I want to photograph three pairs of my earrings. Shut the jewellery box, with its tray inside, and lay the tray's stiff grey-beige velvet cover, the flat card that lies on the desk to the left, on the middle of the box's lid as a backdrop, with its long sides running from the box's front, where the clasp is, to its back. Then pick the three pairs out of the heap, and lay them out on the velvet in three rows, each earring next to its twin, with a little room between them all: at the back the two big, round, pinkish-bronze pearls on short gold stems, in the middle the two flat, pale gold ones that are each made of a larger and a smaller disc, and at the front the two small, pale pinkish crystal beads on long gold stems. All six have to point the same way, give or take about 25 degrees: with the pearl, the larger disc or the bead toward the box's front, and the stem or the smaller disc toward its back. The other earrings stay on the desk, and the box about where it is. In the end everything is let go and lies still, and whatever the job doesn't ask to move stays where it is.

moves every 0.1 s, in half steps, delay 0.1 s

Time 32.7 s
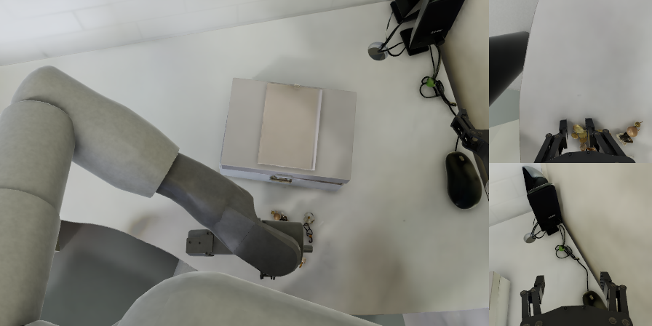C576 R593675310517557581598502479072e574666183 L511730263500600499507501600025e444635299

L503510504500500500495e530468517
L498508509502500502494
L495506507502500502494
L497506505500500500494
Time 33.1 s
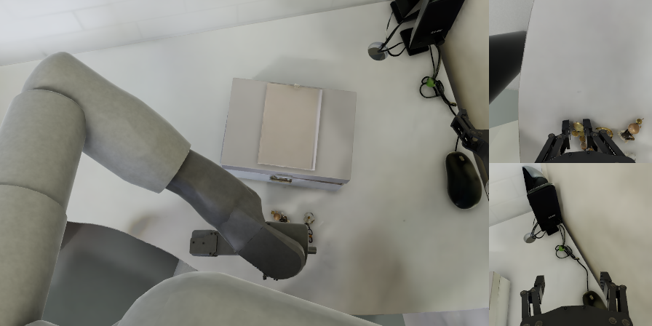C576 R593675310517557581598502479072e574666183 L512730263500600500508500600017e448631300

L496506503500500500494
L494504501500498502495
L494504501500498502495
L496488501500500502495
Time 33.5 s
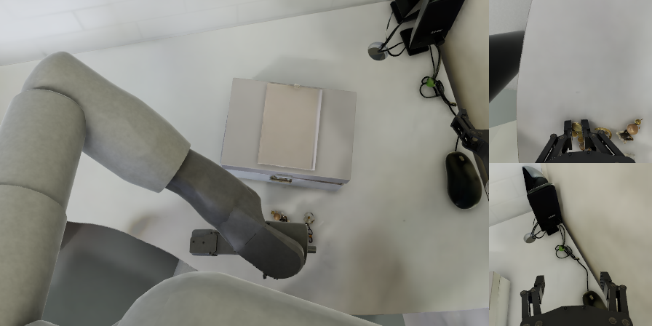C576 R593675310517557581598502479072e574666183 L512730263500600500508500600013e448631301

L496470501500500500507
L503456504
L505452505e516444521
L505470505e520452517
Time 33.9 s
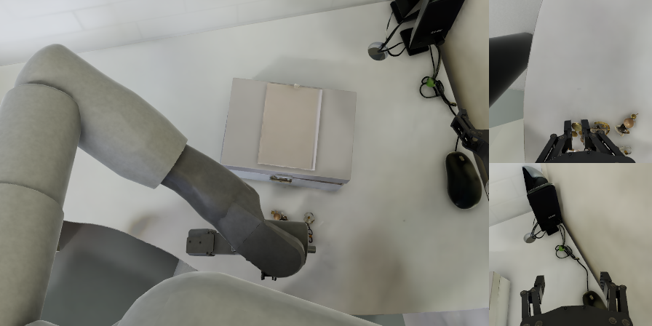C576 R593675310517557581598502479072e574666183 L511725262500600499507501600013e447628302

L504488509
hold
hold
hold
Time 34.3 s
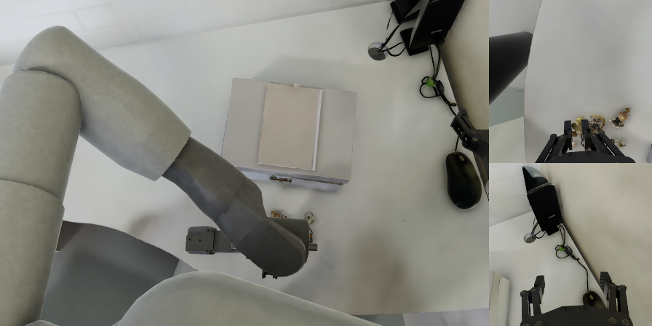C576 R593675310517557581598502479072e574666183 L511722263500600500508500600013e449622304

L504478520500484500500
L506458540500466500500
L514436569504450499500
L514422579504438499500
L515420589504434497500
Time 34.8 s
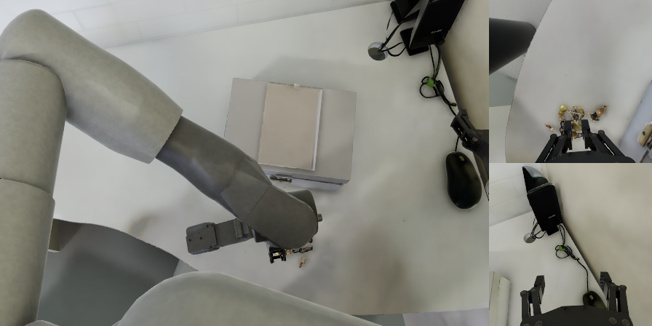C576 R593675310517557581598502479072e574666183 L512713271499600499479501598013e446616305

L514424589504434497500
L514444589504430499500e485438505
L515460587504430499500e495446503
L511480586504430499500
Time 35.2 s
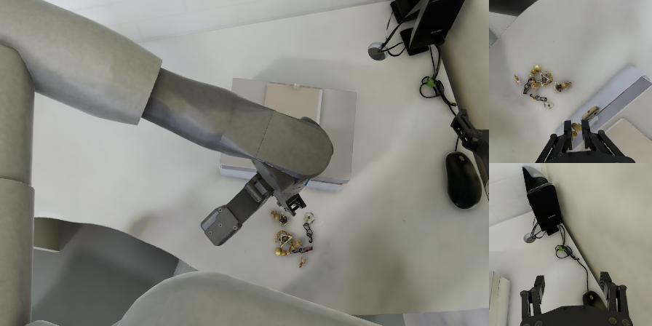C576 R593675310517557581598502479072e574666183 L514700287500600499434501575013e441605307

L508492580502430500500
L507500576500430500500e504486501
L508506572500428500500e513486502
L507506576502430502500
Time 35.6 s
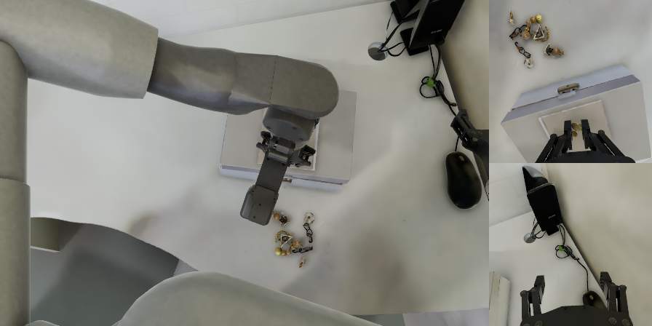C576 R593675310517557581598502479072e574666183 L516698302500600499405501531013e441602307

L508508574502430500500
L507522558500442500500
L505534544500456500500e524508499
L502530520500476500500e522496500
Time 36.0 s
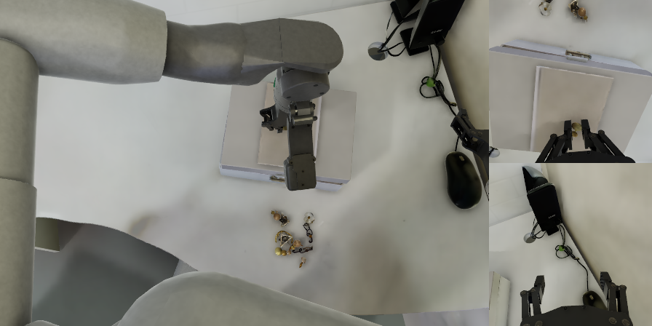C576 R593675310517557581598502479072e574666183 L518701316501600500401501486013e443604307

L498518511500494502500
L499510504
L500508502
L500506498e508488500
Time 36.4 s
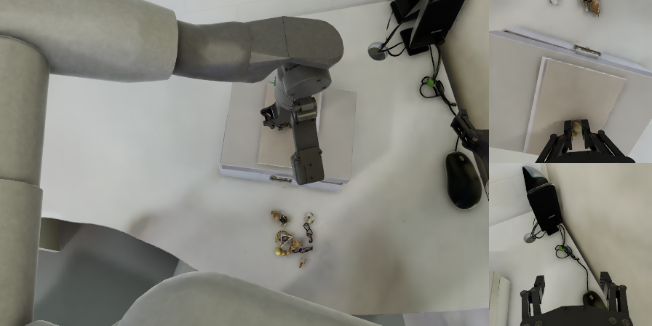C576 R593675310517557581598502479072e574666183 L518705318500600500402500480013e446603307

L500504498e506488501
L497498505502500502514
L498496502502500500509
hold
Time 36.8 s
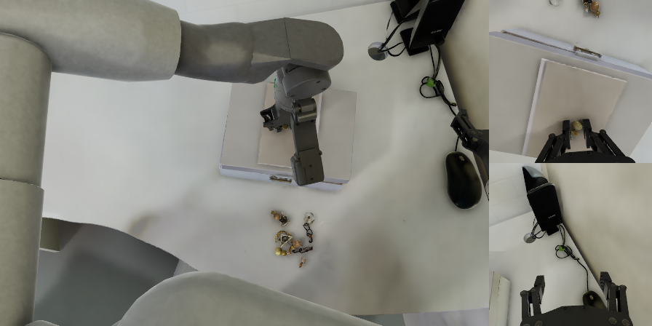C576 R593675310517557581598502479072e574666183 L518705317500600500402500479020e447602307

Le504490499
Le504490499
hold
hold
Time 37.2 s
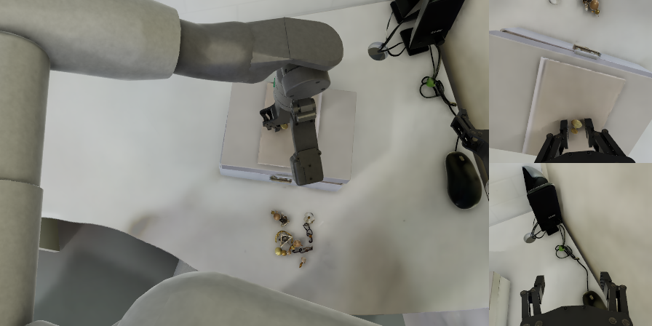C576 R593675310517557581598502479072e574666183 L518705318500600501402500480023e447601307

hold
L500486498
L500472500
L498466482500518500500
L497466462500538500500
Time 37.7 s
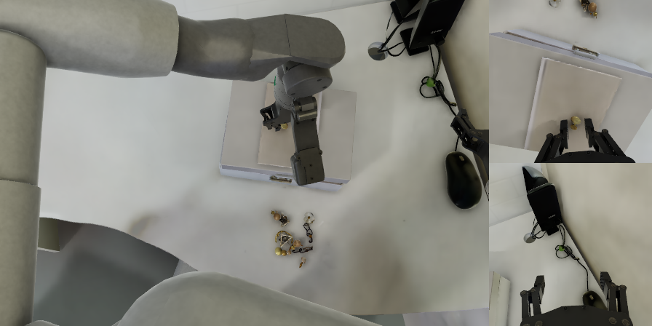C576 R593675310517557581598502479072e574666183 L518702316500600500402500482023e447599307

L493478442500554500500e497460496
L489490433500560500500e501462496
L486496429500564502500
L488496427500564502500
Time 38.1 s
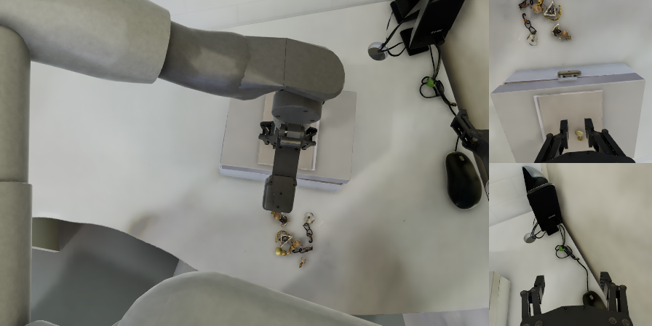C576 R593675310517557581598502479072e574666183 L517698305501600500402500522023e446592306

L489502425500564502500
L489510425500564500500
L489526423498564500500
L486538421498560502500
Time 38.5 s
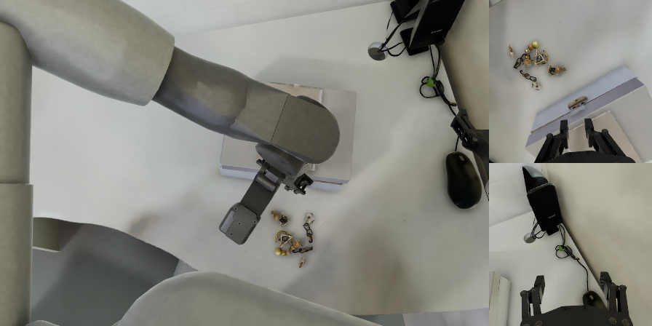C576 R593675310517557581598502479072e574666183 L515699290501600501423500564023e448591306

L487552423498552502500e527542503
L488560429498546502500e527554503
L488564429496544503500
L486564429496544503500
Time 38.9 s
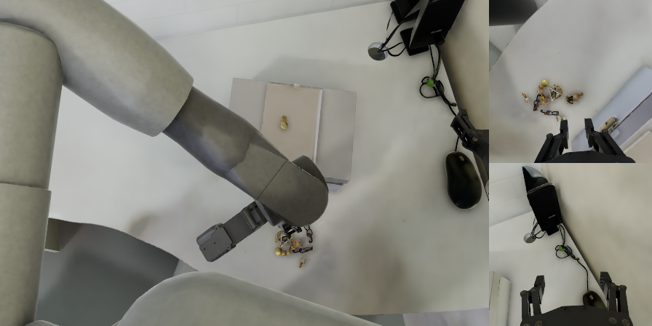C576 R593675310517557581598502479072e574666183 L514709276501600502453499588023e454597306

L485566434498542502500
L485566434498542502500
L490540459496524503500e509548494
L493514485498506502500e492530500
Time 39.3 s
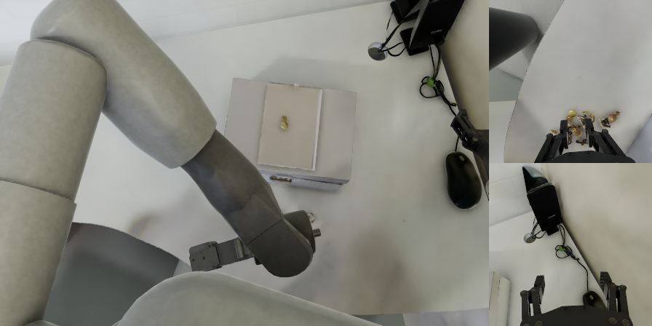C576 R593675310517557581598502479072e574666183 L512721264501600501481499598023e461606305

hold
hold
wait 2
L500518500
L502538500
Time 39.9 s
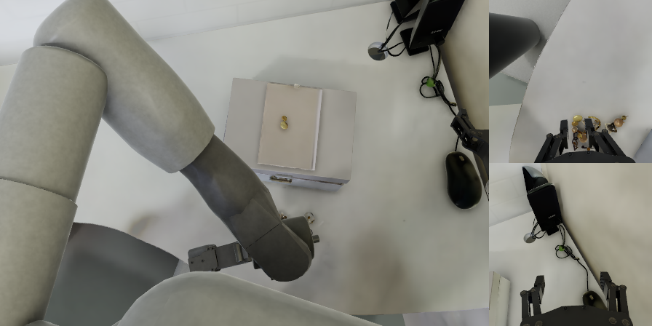C576 R593675310517557581598502479072e574666183 L512723263500600501482499598023e461610305

L500536498
L500524498e485540497
L500514498e479536498
L499512496
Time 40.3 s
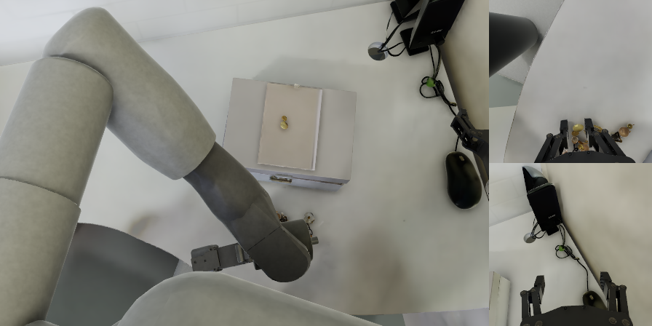C576 R593675310517557581598502479072e574666183 L512728263500600501483499598023e460615304

L504506501
L509502502
L513500502
L512500500e497516496
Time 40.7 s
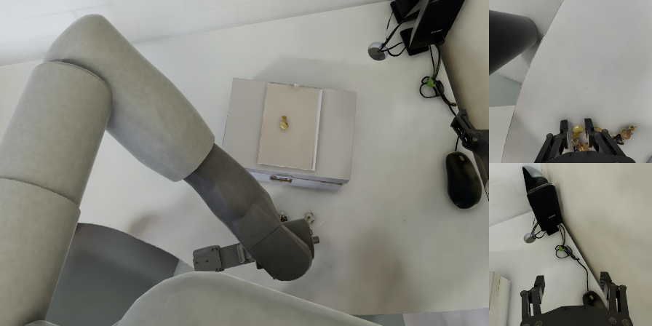C576 R593675310517557581598502479072e574666183 L513729263500600501482499598023e459618304

L508500498e493516497
hold
hold
hold
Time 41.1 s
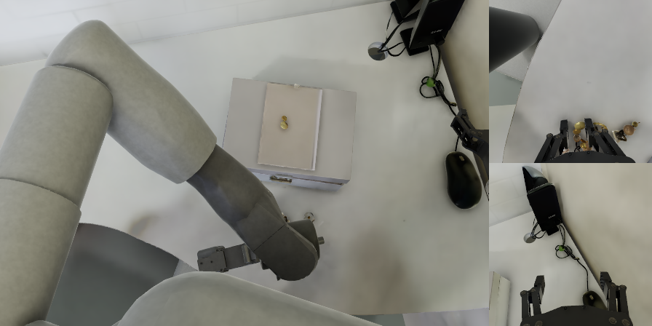C576 R593675310517557581598502479072e574666183 L515729263500600501482499598023e459620303

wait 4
L498506502500500500495
L498512502500500500495
L496508501498500500494
L496504501498500502494
L496504503500498502494
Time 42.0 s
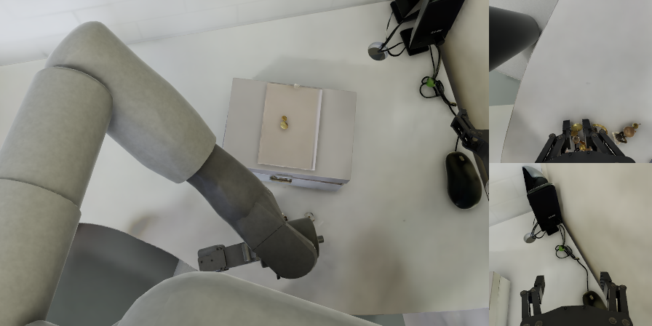C576 R593675310517557581598502479072e574666183 L515730263501600500482500598016e459620303

L496504501500500502495
L496486501500500500495
L498468498500500500495
L500456500500500500507
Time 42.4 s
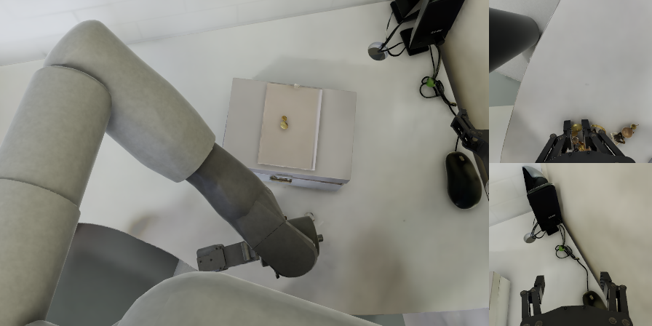C576 R593675310517557581598502479072e574666183 L514729263500600500482500598015e459619303

L504454501
L502472502e491494504
L502490502e492504500
hold
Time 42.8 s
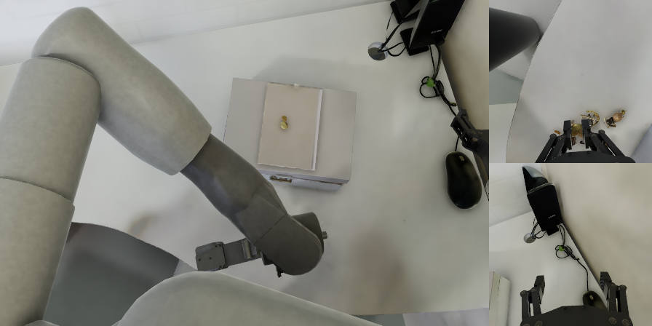C576 R593675310517557581598502479072e574666183 L514722264500600500482500598015e457616305

hold
hold
L505480515500486500500
L509462533500472500500
L518438560502456498500
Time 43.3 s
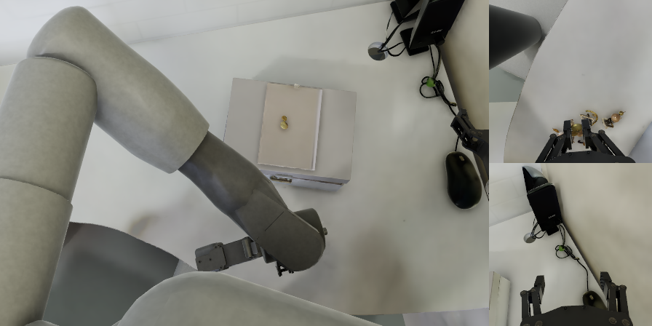C576 R593675310517557581598502479072e574666183 L514720265499600499475500597015e455615305

L520424571502446498500
L524422579504442497500
L524424581504440497500
L523442583504436499500e490448502
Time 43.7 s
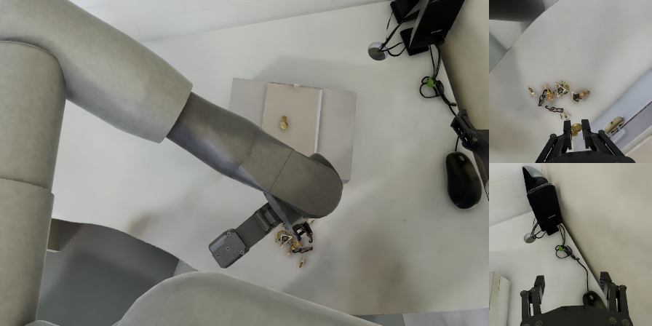C576 R593675310517557581598502479072e574666183 L518706278499600499439500579015e450607307

L523456583504434499500e500452502
L520476582504434499500
L519488578502434500500
L517498574500434500500
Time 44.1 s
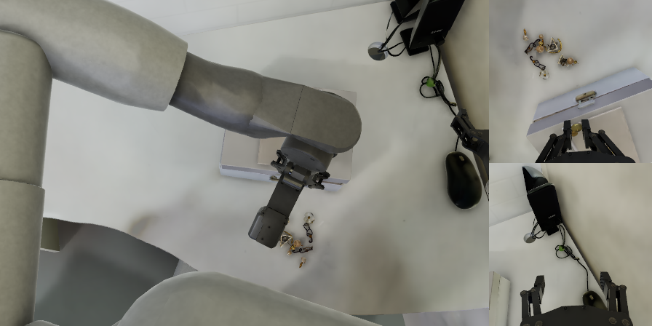C576 R593675310517557581598502479072e574666183 L522698294500600500409500541015e449600307

L518506570500434500500e516490499
L518508568500434500500e524488499
L517504576504434499500
L514518560502446500500
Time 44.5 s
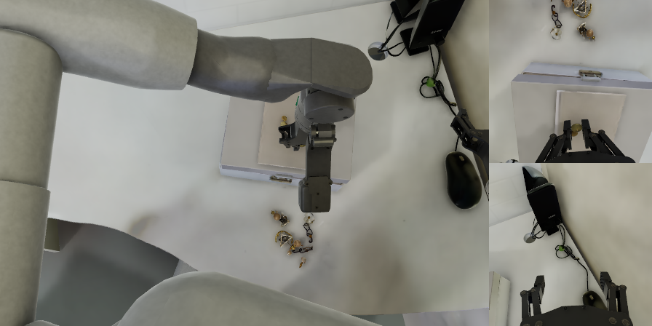C576 R593675310517557581598502479072e574666183 L525699309500600500400500493015e451601307

L512534540500460500500
L508530519500480500500
L503520504e518492498
L502512500e516482499
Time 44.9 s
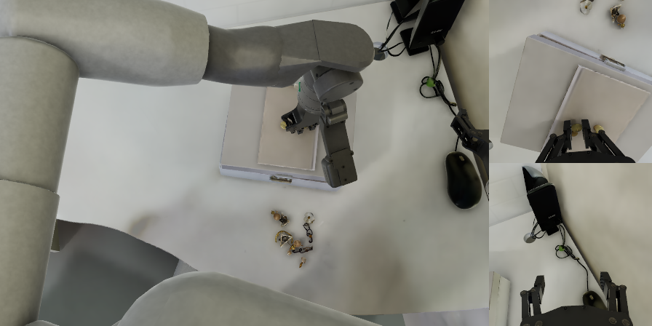C576 R593675310517557581598502479072e574666183 L527704316500600500405500469015e454604306

L499504506
hold
hold
L502498500500500500514
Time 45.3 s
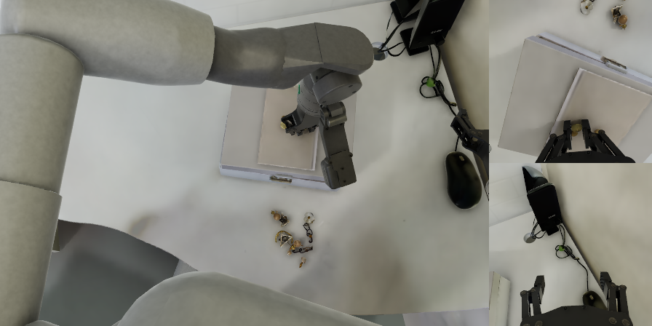C576 R593675310517557581598502479072e574666183 L527705316500600500405500469015e455603306

L502496500500500500506
L500496502
Le506488499
Le506488499
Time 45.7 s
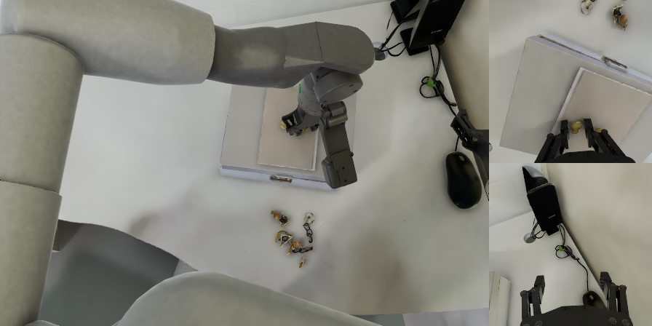C576 R593675310517557581598502479072e574666183 L527705316500600500405500469021e456602306

hold
hold
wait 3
L500486498
L502472500
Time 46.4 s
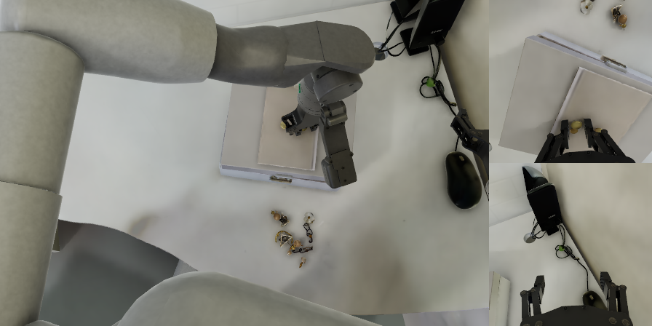C576 R593675310517557581598502479072e574666183 L527704316500600500405500469021e456600306

L498466472500516500500
L493466446500534500500
L488476419500550500500
L483486405500558500500e497462496
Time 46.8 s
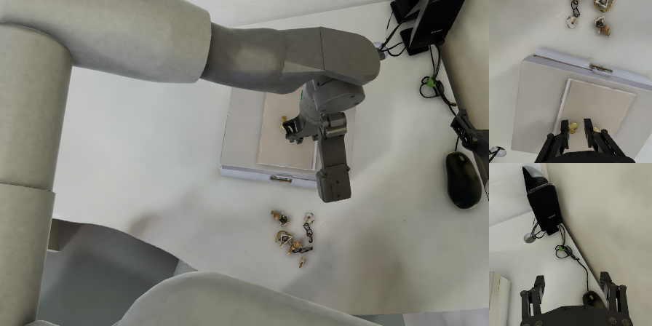C576 R593675310517557581598502479072e574666183 L526698308500600500401500486021e455596306

L482500400500558500495e507470496
L483508405500556502495
L486524407498550502500
L487538415500546500500
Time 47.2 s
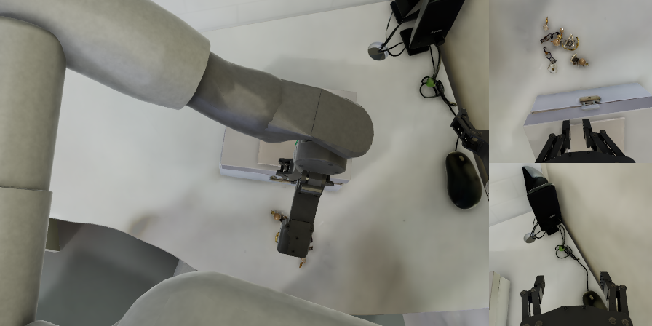C576 R593675310517557581598502479072e574666183 L524699289500600500403500526017e456591305

L485552423500538500500
L484560430498532502500
L487564435498530502500
L487566435498530502500e524564495
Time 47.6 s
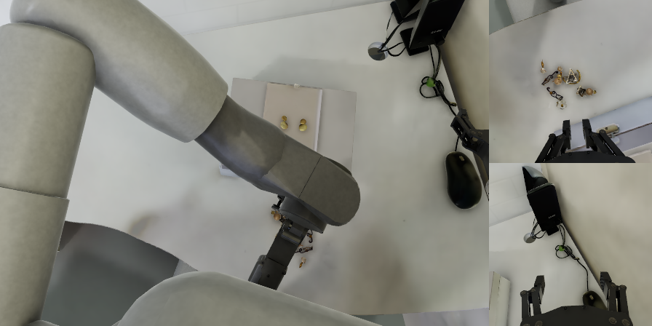C576 R593675310517557581598502479072e574666183 L522709275501600501414500551017e463596305

L485566436498530502500e517576495
L486566431496528503500
L491538457496516503500
L495512483e498520498
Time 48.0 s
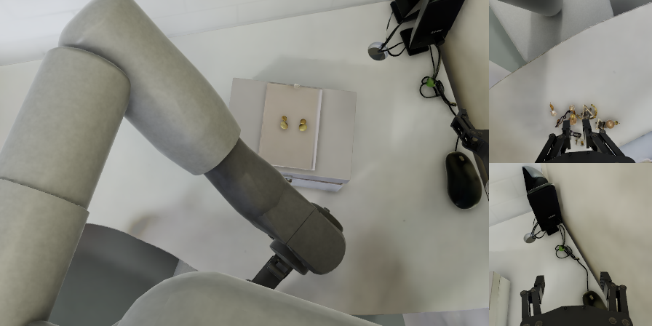C576 R593675310517557581598502479072e574666183 L520721264500600501426499567017e468607303

Le490512502
hold
hold
hold
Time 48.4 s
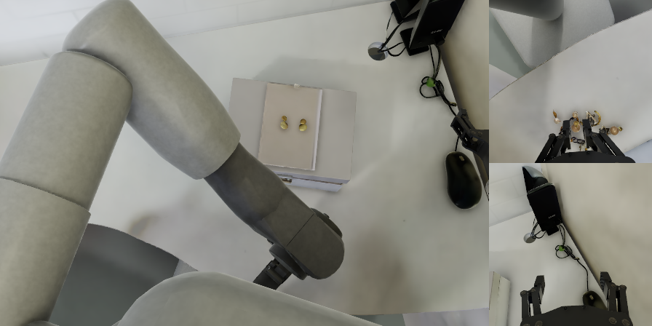C576 R593675310517557581598502479072e574666183 L520722263500600500426500568017e467610303

hold
L502522500
L506542499
L502538498e489550494
L499524496e479546498
L499514494
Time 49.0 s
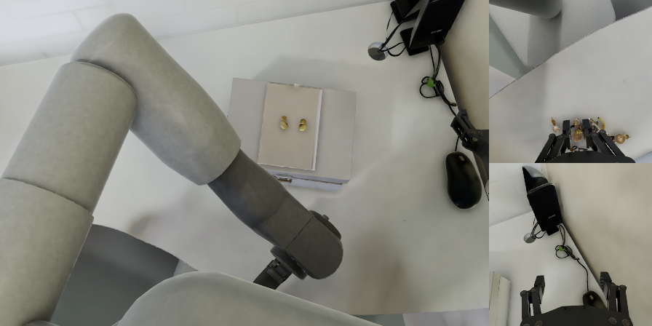C576 R593675310517557581598502479072e574666183 L520728263500600501427499568017e467615302

L499508496
L500508500500500500494
L500510500500500500494e487522498
L500506500500500500492e487520498
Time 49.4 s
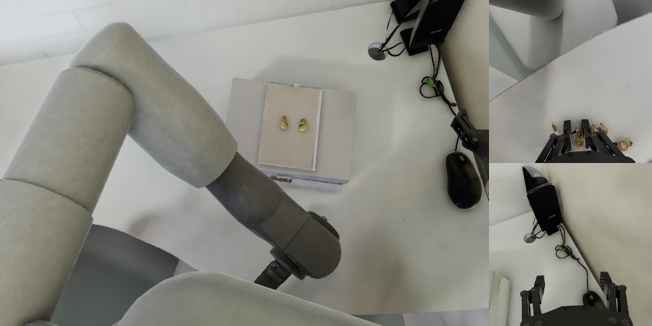C576 R593675310517557581598502479072e574666183 L520730263500600500427500568013e466618302

L500504498500498500493
L498484500500500500495
L498466500500500500495
L500456502500500500495
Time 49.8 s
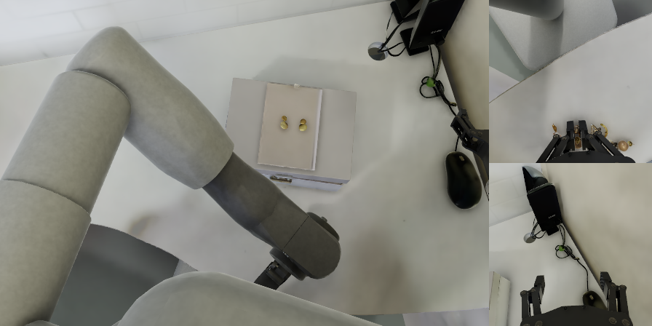C576 R593675310517557581598502479072e574666183 L520729262499600500426500568007e464620302

L502456502500500498495
L502472500500500498504
L500490500
hold
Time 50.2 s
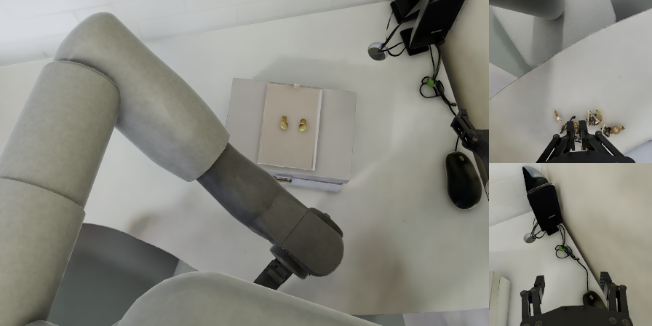C576 R593675310517557581598502479072e574666183 L520722262500600500427500568007e463616303

hold
hold
hold
hold
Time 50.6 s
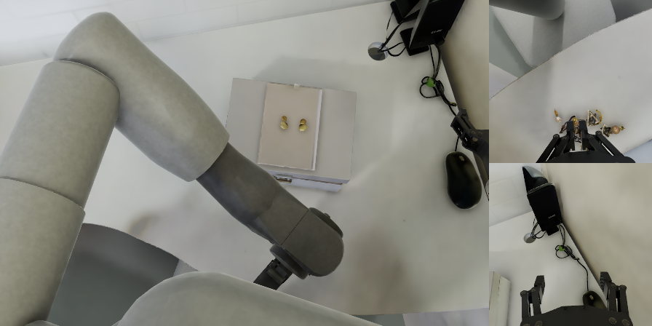C576 R593675310517557581598502479072e574666183 L520722262500600500427500568007e462616303

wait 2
L499480516500498500500
L498462533500494500500
L498440553502492500500
L496426564502492500500
